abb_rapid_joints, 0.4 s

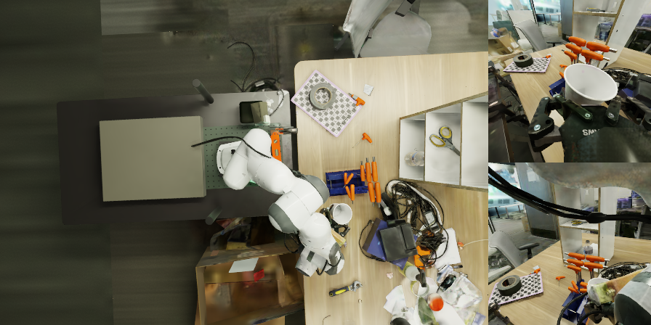R joints -32 31 -24 -127 72 99 20, 415 -239 193, 55 70 -46, 79 -62 0, 80. Camera 44 -2 1996, -4 -1 -100, 100 -1 -4
MoveAbsJ [-31.7,30.7,-24.3,-126.8,72.3,99.3,20.3], vmax, fine, tool0;
g_MoveTo 79.8;

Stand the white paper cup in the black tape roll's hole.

MoveAbsJ [-27.1,21.2,-25.1,-137.9,68.2,102.5,18.5], vmax, fine, tool0;
